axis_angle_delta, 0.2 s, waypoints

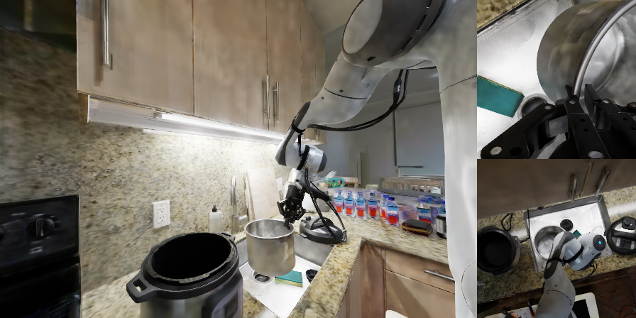R 405 -269 167, 15 31 -94, 49 80 34, 10. Camera 117 321 436, 69 -73 1, -73 -69 -2

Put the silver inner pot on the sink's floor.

position: 0.5 -0.3 -2.8; rotation: 0.16 -0.89 0.42 2.5; gripper: 0.0
